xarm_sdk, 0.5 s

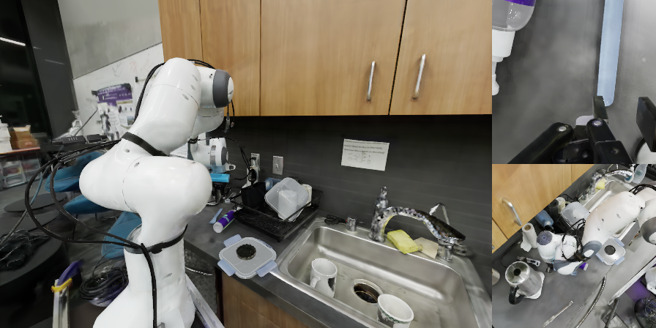R 456 437 191, 0 2 -100, -62 78 1, 30. Camera -97 -399 638, 65 72 -24, 74 -67 -1
arm.set_servo_cartesian([456.3, 437.2, 191.1, 179.2, 0.3, -141.4])
arm.set_gripper_position(284)

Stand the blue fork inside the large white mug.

arm.set_servo_cartesian([457.6, 434.1, 190.2, 180.2, -0.3, -142.1])
arm.set_gripper_position(285)
